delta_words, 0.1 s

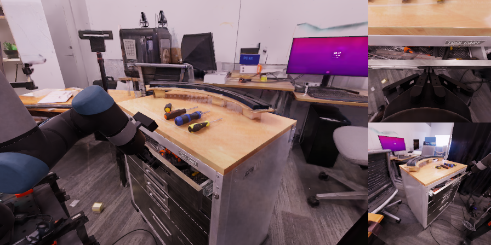R -103 367 484, 38 87 32, 64 0 -76, 1. Camera 295, 0 41 91, 100 1 0

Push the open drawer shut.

R right 24 down 1 away 21 tipaway 4 tipright 4 close 1
